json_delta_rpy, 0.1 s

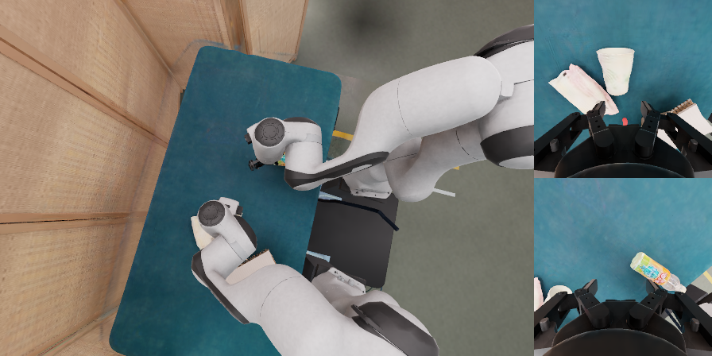R 383 -157 173, 0 0 -100, -69 -72 0, 85. L 447 144 112, -5 24 -97, -100 -4 5, 62. Camera 338 14 1021, 4 -13 -99, -95 -31 0

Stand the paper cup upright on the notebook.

{"left": {"position": {"x": 0.0, "y": 0.1, "z": -2.9}, "rotation": {"roll": 0.1, "pitch": -0.1, "yaw": 0.1}}}
